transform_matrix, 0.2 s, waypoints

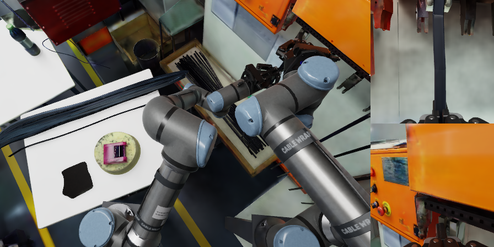R 607 -288 515, 98 -17 -10, -17 -98 0, 0. L 630 -310 317, 50 -86 8, -86 -51 0, 6. Camera 78 6 1071, 36 6 -93, 8 -100 -4
right matrix: 0.100 -0.173 0.980 0.607 -0.021 -0.985 -0.172 -0.288 0.995 -0.003 -0.103 0.515; gripper: 0.000
left matrix: -0.045 -0.863 0.503 0.630 0.072 -0.505 -0.860 -0.310 0.996 -0.002 0.084 0.317; gripper: 0.006

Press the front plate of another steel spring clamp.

right matrix: 0.100 -0.174 0.980 0.610 -0.021 -0.985 -0.172 -0.291 0.995 -0.003 -0.102 0.515
left matrix: -0.044 -0.863 0.503 0.630 0.072 -0.505 -0.860 -0.310 0.996 -0.002 0.084 0.316; gripper: 0.000
